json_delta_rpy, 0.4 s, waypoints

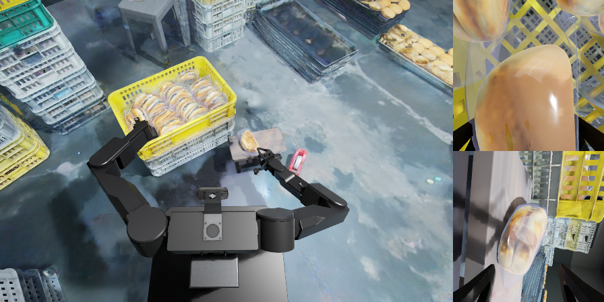R 475 -231 267, 80 53 -28, 23 15 96, 62. L 545 392 296, 11 16 -98, 51 -86 -8, 81. Camera -126 -44 1445, 46 0 -89, -1 -100 0

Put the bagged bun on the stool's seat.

{"right": {"position": {"x": -7.1, "y": -1.9, "z": 10.2}, "rotation": {"roll": -0.4, "pitch": -1.3, "yaw": -1.7}, "grip": 0.68}, "left": {"position": {"x": 0.6, "y": 1.3, "z": 5.7}, "rotation": {"roll": 0.2, "pitch": 0.1, "yaw": -0.1}, "grip": 0.77}}
